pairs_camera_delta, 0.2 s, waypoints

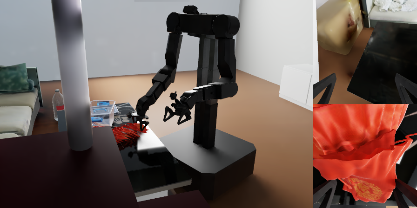R -120 152 1854, -21 91 35, -55 -40 73, 89. L 78 85 1378, -58 71 -40, -65 -10 76, 99. Base. Camera 820, 0 -94 -34

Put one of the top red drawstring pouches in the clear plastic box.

R: position x=+1 y=-13 z=-11 rotation rx=+0.4 ry=+0.3 rz=-0.7 grip=-7 | L: position x=+0 y=+0 z=+0 | base forward=+0 left=+0 turn_left=+0.0
